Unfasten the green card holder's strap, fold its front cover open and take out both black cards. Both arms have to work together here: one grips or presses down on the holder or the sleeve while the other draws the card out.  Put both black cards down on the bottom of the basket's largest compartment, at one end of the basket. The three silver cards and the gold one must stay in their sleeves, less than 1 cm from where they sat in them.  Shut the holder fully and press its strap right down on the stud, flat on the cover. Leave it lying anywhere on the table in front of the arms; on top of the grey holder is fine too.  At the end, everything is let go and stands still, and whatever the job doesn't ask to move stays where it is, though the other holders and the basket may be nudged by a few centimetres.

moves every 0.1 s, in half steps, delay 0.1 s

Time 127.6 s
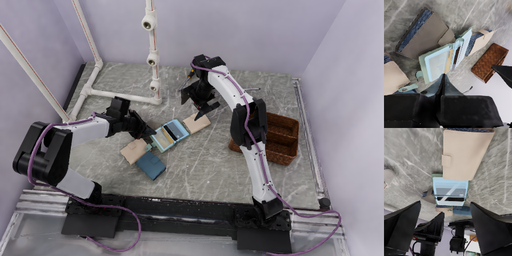C558 R503704395481598504561515423088 L466712372550575543557434549000

hold
hold
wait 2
R478508482501500494500 L500506500500502500500
R455516464501500490500 L498514500500504500500
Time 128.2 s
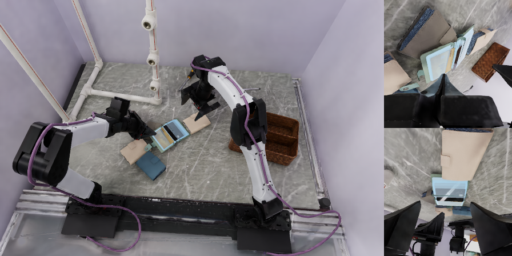C558 R503705394482598504561514422088 L466713372551575543557434549000

R440520452503500488500 L498520500
R425514445505500486500 L500524502
R424504451511502487500 L503526506
R435494462513506487500 L503528508
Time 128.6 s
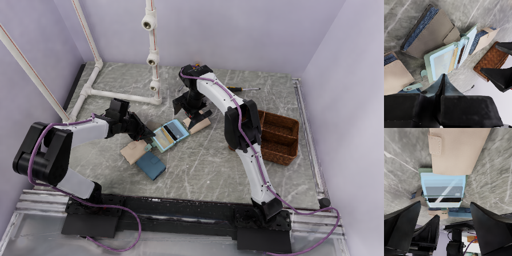C558 R494711385488599500564508424088 L466714371551575542558434548000

R460490480513508491500 L503522508
R469492487511508493500 L503522510
R477498492509508495500 L505522511
R475502488509506495500 L505524511
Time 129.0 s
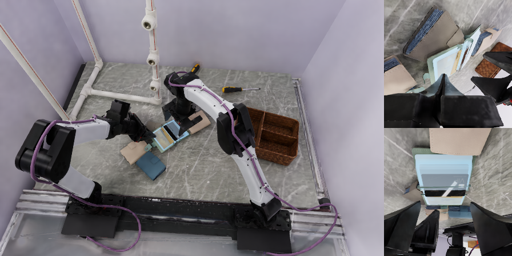C558 R486712380492600502564507424088 L466716371551575542558434548000

R477504488506504497500 L503522508
R479508488506504497500 L503522508
R484508496506504499500 L503522510
R490510501506504499500 L503526508
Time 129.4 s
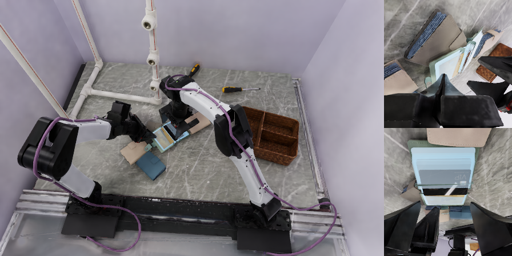C558 R483714377493600503564507423088 L466719372551575542558434548000

R490506501506502499500 L503524508
R492508503506502499500 L503516508
R494510503506500499500 L503512508
R496514504 L503510506
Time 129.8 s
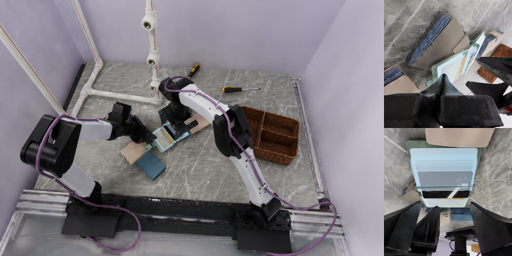C558 R483716377493600504563507423088 L466720372551575542558434548000

R496510504 L504512504
R496504504 L502512504
R496500504 L502510504
L500508502
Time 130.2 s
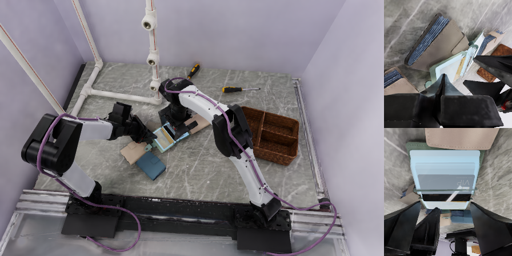C558 R482718378492600504563508423088 L466721372552574542557433547000

L498508502
L496506500
L496506500
L496506500
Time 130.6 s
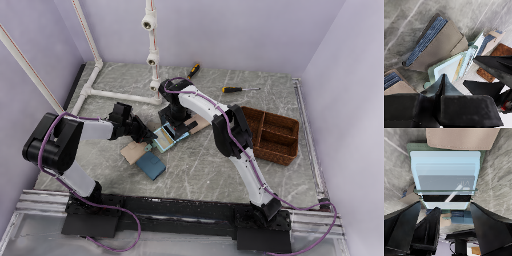C558 R482718378493600505563508423088 L467721373553574542557433547000

L496506500
L496504500
L498504498
L496504500
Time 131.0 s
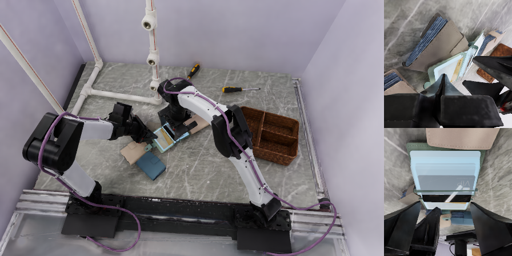C558 R482718378494600506563508423088 L467721373553574542557433547000

L496504498
L498504500
L498504498
L498504498
L498502500
L498502500
L498504498
L498506500
L498510500
L498512500
L498514500
L498514500
L498514500
L496514498
L496514498
L496514498
L496514498
L496514498
L496514498
L496514498
L496514498
L496514498
L496514498
L496514498
R500502496 L496514498
R503504494498500500500 L496514498
R501508494 L496514498
R501512492 L496514498
R499516492 L496514498
R499520492 L496514498
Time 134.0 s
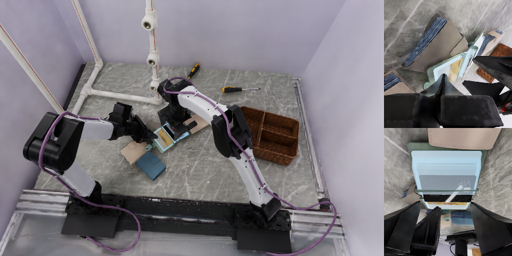C558 R482718378494600506563509423088 L467721373553574542557432547000

R501520490 L496514498
R503520488 L496514498
R503520486 L496514498
R506520484494500495500 L496514498
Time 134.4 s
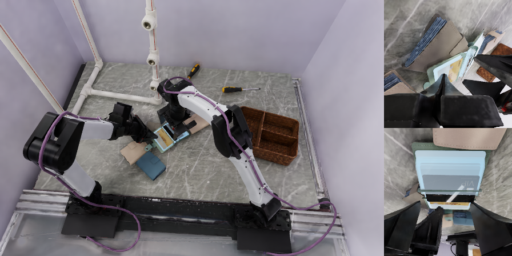C558 R481718379493599508563511423088 L467721373553574542557432547000

R505518486496500496500 L496514498
R503512488 L496514498
R501506494 L496514498
L496514498
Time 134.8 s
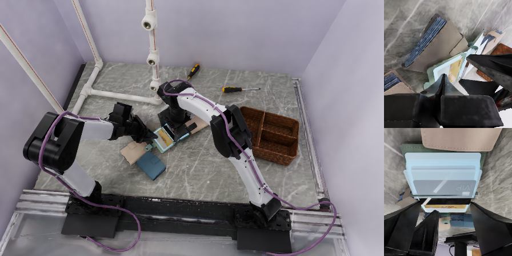C558 R482721377494600505563508423088 L467721373553574542557432547000

R500496502 L496514498
R500496504 L496514498
R500496504 L496514498
R500496502 L496514498
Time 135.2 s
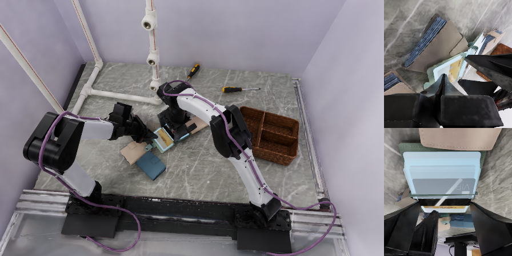C558 R482721377494600505563508423088 L467721373553574542557432547000

R500496502 L496514498
R500496502 L496514498
R500496502 L496514498
R500496502 L496514498
R500496502 L494514497
R500496502500500500489 L494514497
R500496502500500500489 L496514498
R500496502500500500492 L496514498
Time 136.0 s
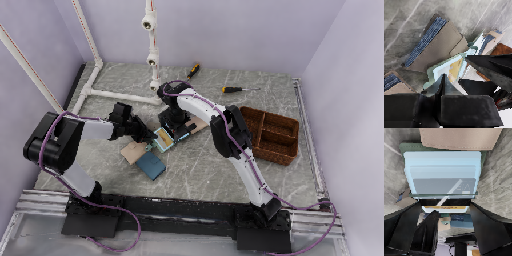C558 R482721377494600505563508423085 L467721373553574542557432547000

R502496502500500500493 L496514498
R502496502500500500493 L494514497
R502496502500500500493 L494514497
R494494495 L496514498
R487494489 L496514496
R478492482 L494514495
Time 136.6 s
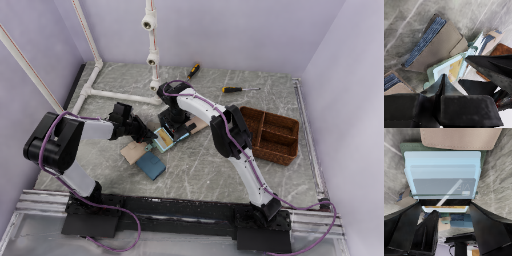C558 R481721377494600505563508423085 L467721373553574542557432547000

R470490475 L494514497
R467490471 L494514497
R467490471 L494516495
R470490473 L494516495
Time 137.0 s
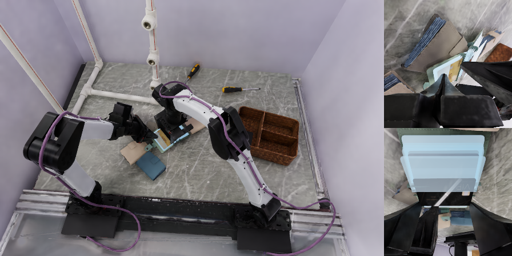C558 R478720374495600507563508423085 L467721373553573542557432547000

R480494480 L494516495
R484496482 L494516495
R487496485 L494516495
R485496485 L494516495
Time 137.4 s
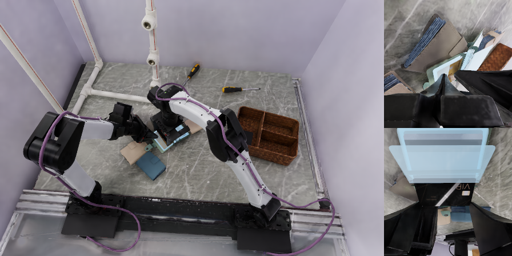C558 R475718371495600507563509423085 L467721373554573542557432546000

R484494482 L494516495
R482494482 L494516495
R485496485 L494516495
R489498489 L494516495
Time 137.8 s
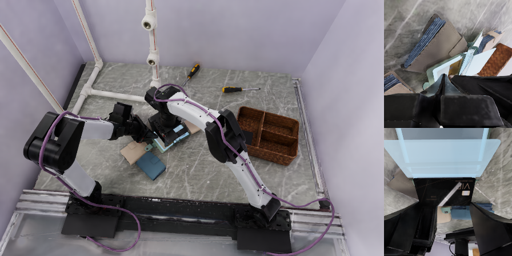C558 R473717370495600507563509423085 L467721373554573542557432546000

R495504491 L494514495
R497506494 L494514495
R497506494 L494514495
R497506494 L494516495
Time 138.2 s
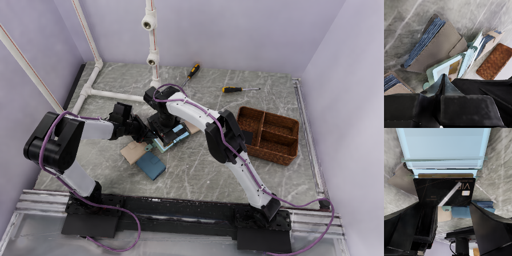C558 R472717369494600507563509423085 L467721373554573542557432546000

R497506494 L493516493
R499506492 L494516495
R499506492 L494516495
R499506494 L495516493
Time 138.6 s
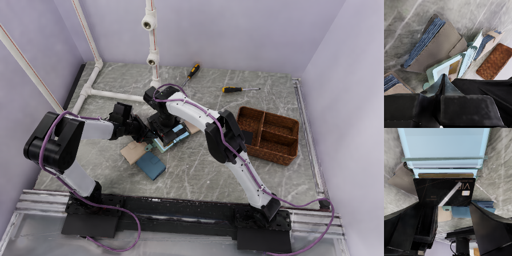C558 R472717369495600507563509422085 L467721373554573542557432546000

R499506494 L492516495
R499506494 L492514495
R501506494 L492514495
R501506494 L495514493
R500506496 L494514495
R500506496 L492516495
R500506496 L492516495
R500506496 L493516493
R500506496 L492514495
R500504496 L492514495
R500504496 L492514495
R500504496 L494514495
R500494496 L492514495
R500484496 L492514495
R502466498 L492514495
R502448500 L492514495
R513426509504500504490 L493516493
R524404520509500509490 L494514495
R539396534515500511504 L492514495
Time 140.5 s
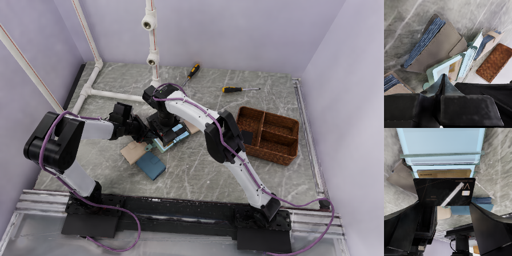C558 R472715369496600505563506422084 L467721373554573542556432546000

R550378545519500516500 L492516495
R564376548523486516490 L493516493
R580390550523474512490 L493514493
R590420543522460506504 L493514493
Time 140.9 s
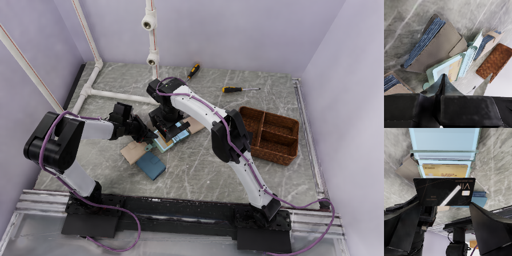C558 R476706370491599506566510425084 L467721373554573542556432546000

R591444537522450504500 L492514495
R591456533522444502490 L493516493
R587452538526440504490 L493516493
R582446544529438509504 L492514495
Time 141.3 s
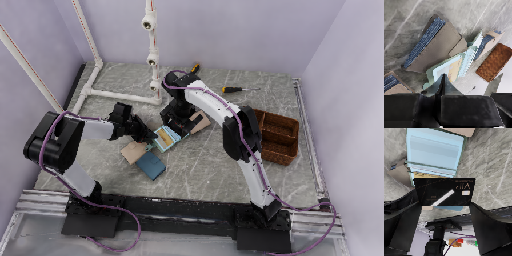C558 R489705371491600504580509441084 L467721373554573542556432546000

R582444546531438509500 L493516493
R584446544531438509490 L493514493
R584448544531438507490 L493516493
R584450544529438507504 L493516493
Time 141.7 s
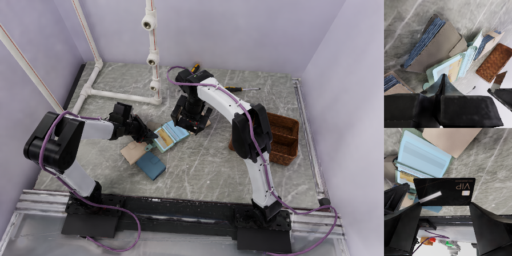C558 R499704373489599504592512463084 L467721373554573542556432546000

R586452542529438507500 L493516493
R586454542529438507490 L493516493
R589456539530438505490 L493516493
R587454540532438505504 L493514493
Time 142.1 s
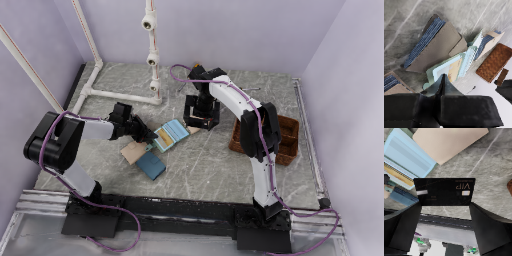C558 R512704376486599504599514495084 L467721373554573542556432546000

R587454540532438505500 L493516493
R587454540532438505490 L493516493
R589456539532438505490 L493516493
R589458539532438505504 L493516493
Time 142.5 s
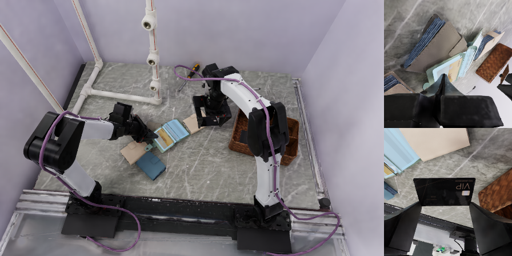C558 R524704378483599503596516524084 L467721373554573542556432546000

R589458537532438505500 L493516493
R589458539532438503490 L493516493
R589458537530438503490 L493516493
R589458533530436503504 L493516493
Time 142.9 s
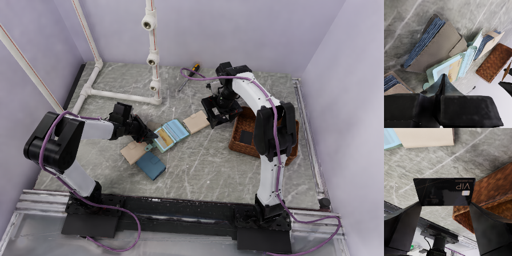C558 R534704380481598503587516547084 L467721373554573542556432546000

R590460529528436503500 L493516493
R592460523526438500490 L493516493
R590460521526438500490 L493516493
R587460518524440500504 L493516493
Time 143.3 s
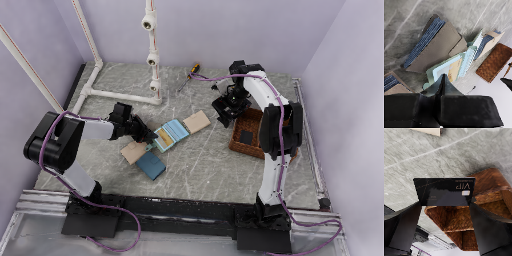C558 R545704384478598504570513571084 L467721373554573542556432546000

R577458515524446500500 L493516493
R567458512522454500490 L493516493
R547458511520468500490 L493516493
R541458508518474502504 L493516493
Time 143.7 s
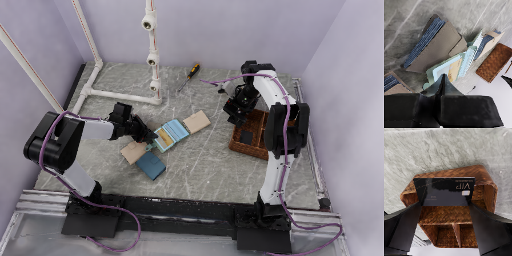C558 R556704386477597502548509588084 L467721373554573542556432546000

R539458508518478502500 L493516493
R541458508516480502490 L493516493
R541458508516484502490 L493516493
R539458508516484502504 L493516493
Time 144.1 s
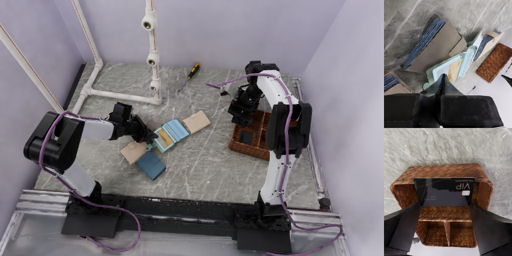C558 R559704387477597501537508593084 L467721373554573542556432546000

R537458510516486502500 L493516493
R537458510516486502490 L493516493
R531458509516490502490 L493516493
R525458508516494502504 L493516493
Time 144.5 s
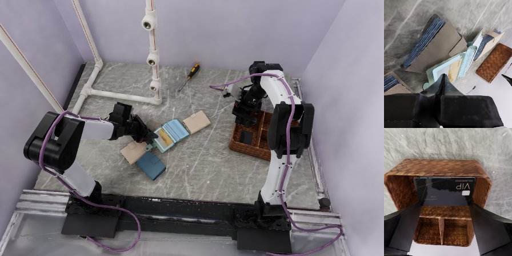C558 R562704387476597501529506595084 L468721373554573542556432546000

R519458510514498501500 L493516493
R519458508514502501490 L493516493
R519458508514502501490 L493516493
R517458508514504501504 L493516493
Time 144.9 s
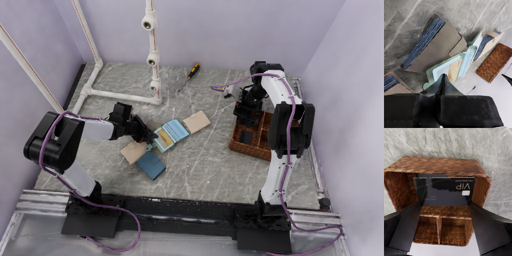C558 R563704387476597501527506596084 L468721373554573542556432546000

R515460508514504501500 L493516493
R509468507510502501490 L493516493
R504482504506500501490 L493516493
R500496504502500500504 L493516493
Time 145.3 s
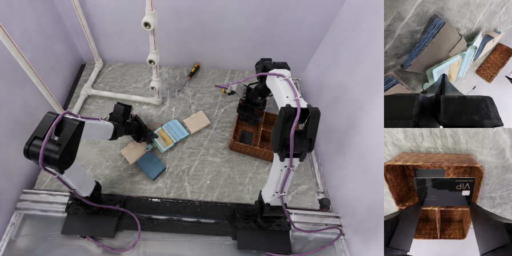C558 R565699388476597506528501596084 L468721373554573542556432546000

R499502506 L493516493
R499502506500500500490 L493516493
R499502506 L493516493
R500502504500500500504 L493516493
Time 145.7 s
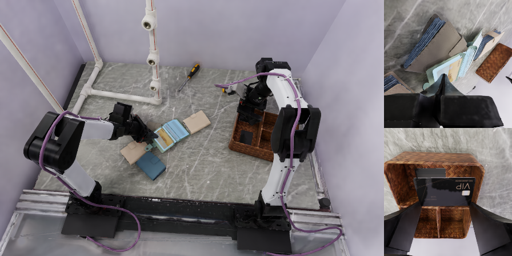C558 R565699388476597507528501596084 L468721373554573542556432546000

R500506502 L493516493
R500508500498500500490 L493516493
R500508500 L493516493
R500508500498500500504 L493516493497500506500
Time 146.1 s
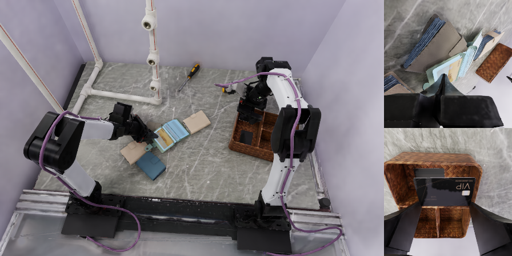C558 R565698388476597507528500596084 L468721373554573542556432546000

R500508500 L493516493
R499536494496506500490 L493516493
R497566490496510500490 L493516493
R497566488496510498504 L493516493
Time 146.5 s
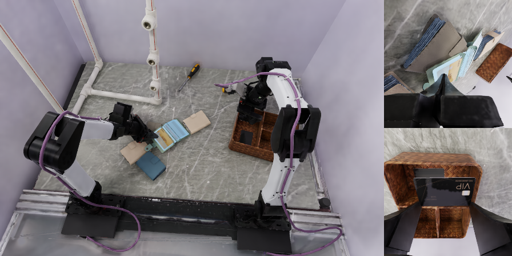C558 R565699388476597507528500596084 L468721373554573542556432546000

R497578490496508498500 L493516493497500506500
R498572504502506498490 L493516493
R499574506502506498490 L493516493
R500574502500506498504 L493516493
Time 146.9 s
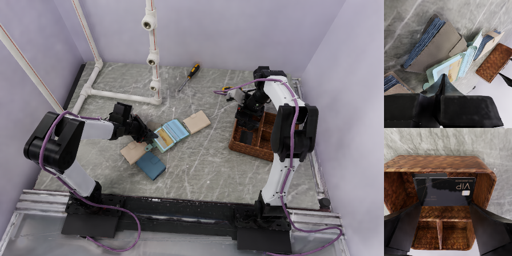C558 R565709386476597505530503595084 L468721373554573542556432546000

R500566504 L493516493
R500556502502504498490 L493516493497500506500
R500548500 L493516493497500506500
R500542498500504498504 L493516493497500506500
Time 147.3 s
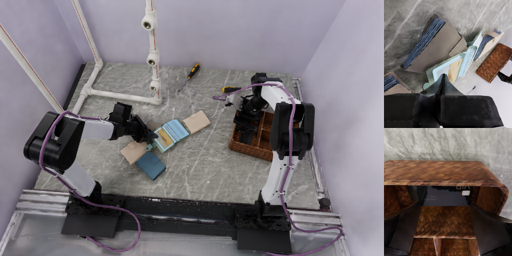C558 R565717387476597506530502595084 L468721373554573542556432546000

R500536496 L493516493497500506500
R501536494498504498490 L493516493497500506500
R499536492 L493516493
R499536490498504498504 L493516493
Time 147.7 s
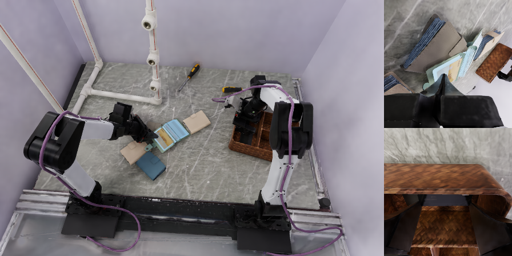C558 R565721388476597507530501595084 L468721373554573542556432546000

R499536488 L493516493497500506500
R501530488498504498514 L493516493497500506500
R501524490 L493516493497500506500
R501520492 L493516493497500506500
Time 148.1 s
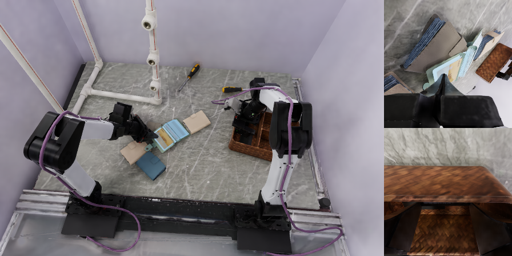C558 R565723387476597507530501595086 L468721373554573542556432546000

R499518492 L493516493497500506500
R499518492 L493516493497500506500
R501516492 L493516493497500506500
R503510494 L493516493497500506500
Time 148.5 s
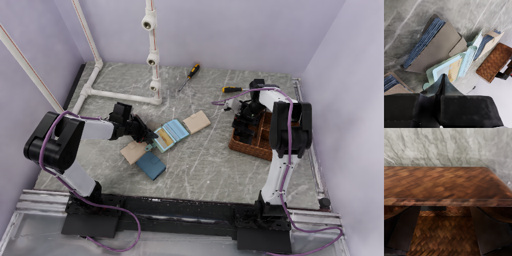C558 R565724387476597507531501595088 L468721373554573542556432546000

R502504496 L493516493497500506500
L493516493497500506500
L493516493497500506500
L493516493497500506500
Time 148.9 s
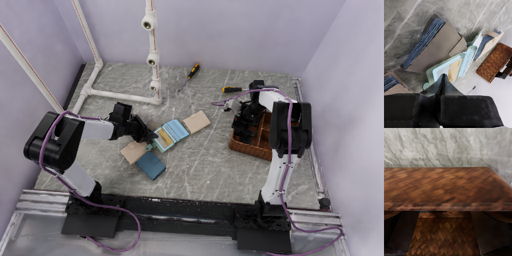C558 R565726387476597507532501595088 L468721373554573542556432546000

L493516493497500506500
L493516493497500506500
L493516493497500506500
L493516493497500506500
L493516493497500506500
L493516493497500506500
L493516493497500506500
L493516493497500506500
R498468498 L493516493497500506500
R498438498 L493516493497500506500
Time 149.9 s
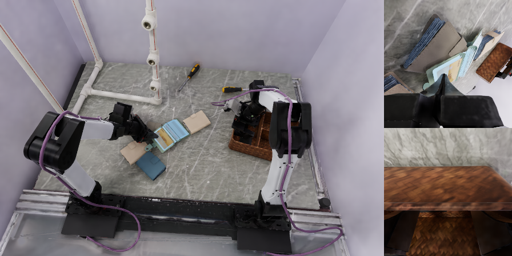C558 R566726387477597507533501595088 L468721373554573542556432546000

R498412502 L493516493497500506500
R497384514 L493518493497500506500
R496368518508500501500 L493518493497500506500
R495370512508500501500 L493520493497500506500
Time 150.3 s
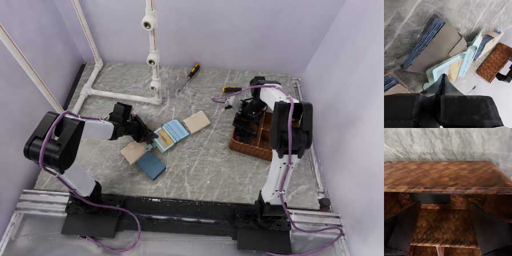C558 R566719386477597503533505594088 L468721373554573542556432546000

R470390497518494502500 L493520493497500506500
R443412484528488503500 L493520493497500506500
R418434478538482504500 L493520493497500506500
R407450483546480506500 L493520493497500506500
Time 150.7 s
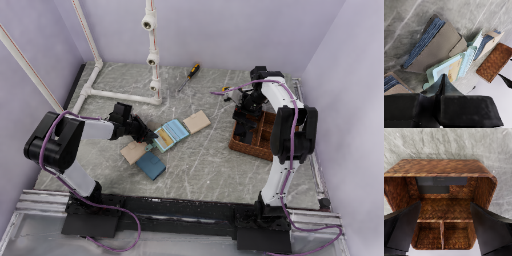C558 R563707386476597507530500595088 L468721373554573542556432546000

R431464505542486506500 L493520493497500506500
R432470518546488506500 L493520493497500506500
R427470525550488507500 L493520493497500506500
R436472522546490506500 L493520493497500506500
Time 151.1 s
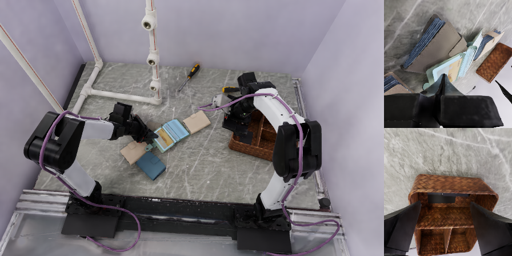C558 R549703379473595519518486597088 L468721373554573542556432546000

R425462523549488509500 L493520493497500506500
R423456529555490511500 L493520493497500506500
R433460526549492511500 L493520493497500506500
R423458523551488511500 L493520493497500506500
